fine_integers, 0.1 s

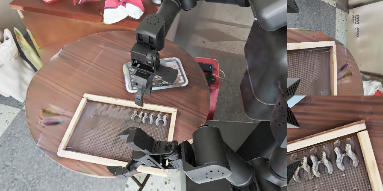R 395 -61 63, 1 -1 -100, 37 93 -1, 61. L 480 222 133, 80 -14 -59, -17 -99 2, 108. Camera 347 520 846, 5 -61 -79, -100 -8 0
39507,-6106,6272,5912,30781,-103,6063,47975,22204,13262,27107,-2151,13838,10780

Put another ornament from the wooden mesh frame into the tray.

40412,-4006,5991,4455,31039,30,5970,47975,22204,13262,27107,-2151,13838,10780
